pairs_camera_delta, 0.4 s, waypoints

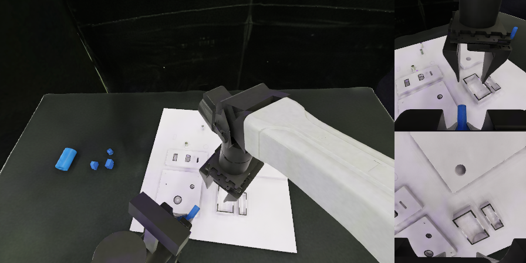R 45 136 455, 2 54 84, 76 54 -37, 45. L -24 190 430, 56 -35 75, 80 48 -37, 11. Camera 533, -4 -56 -82

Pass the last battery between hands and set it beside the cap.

R: position x=+53 y=-15 z=-6 rotation rx=+2.7 ry=+1.9 rz=-4.6 grip=-1 | L: position x=-63 y=-13 z=+13 rotation rx=-0.6 ry=-5.7 rz=-7.8 grip=-11
